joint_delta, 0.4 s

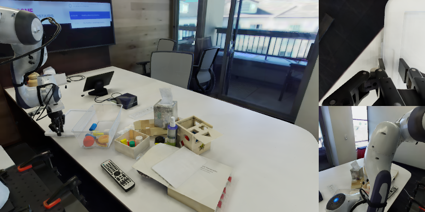R joints 37 59 9 -101 -22 158 114, 408 459 23, -1 1 -100, 79 61 0, 27. Camera 41 -599 649, 69 58 -43, 64 -77 -1

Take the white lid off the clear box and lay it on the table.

R510502491501507500498473
